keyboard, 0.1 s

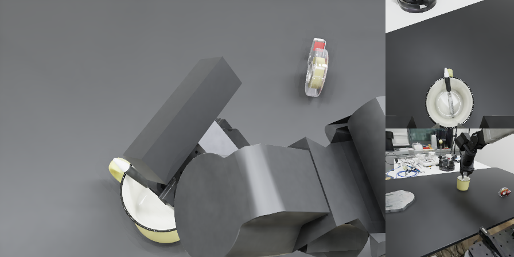R 6 430 135, -59 70 40, 56 -1 83, 26. Camera 557, 0 89 45, 100 0 0

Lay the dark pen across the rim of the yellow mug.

> a2 f1 w3 i1 q2 l1 x1
